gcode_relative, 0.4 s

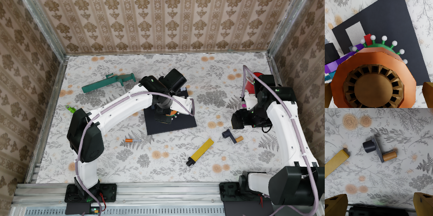R 214 -300 177, 11 7 -99, 10 -99 -6, 68. L 310 -10 164, 32 -17 -93, -91 21 -35, 92. Camera -161 0 965, 50 2 -87, 0 -100 -2

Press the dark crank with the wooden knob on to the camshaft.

T1 G91 G1 X26.3 Y12.4 Z15.3 A7.8 B-4.0 C12.9 S59.7
T2 G91 G1 X-17.6 Y3.9 Z31.9 A1.4 B1.2 C1.1 S87.2
